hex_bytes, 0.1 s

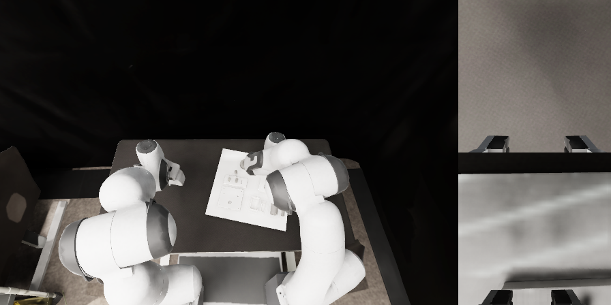R 207 1147 627, 1 100 0, 97 -1 -23, 27. L -278 1020 495, 0 100 0, 98 0 -21, 39. Camera 1200, 1 84 54, 100 -1 0

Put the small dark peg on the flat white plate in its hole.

7F88238037F78067FEA2D8008008008008008007D8
